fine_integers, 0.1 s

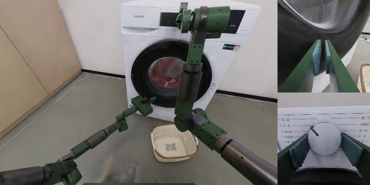R 747 -187 802, 96 -24 -12, -24 -97 0, 55. L 730 -111 313, 58 -81 -2, -81 -58 0, 8. Base. Camera 139 -2 893, 75 1 -66, 0 -100 0
74677,-18707,80231,22244,-2744,19683,5451,72952,-11073,31299,16655,-8560,16347,818,0,0,0

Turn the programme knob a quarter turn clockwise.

74692,-18652,80229,22244,-2744,19683,4155,72235,-9672,31587,16634,-8539,16436,1404,0,-1,3
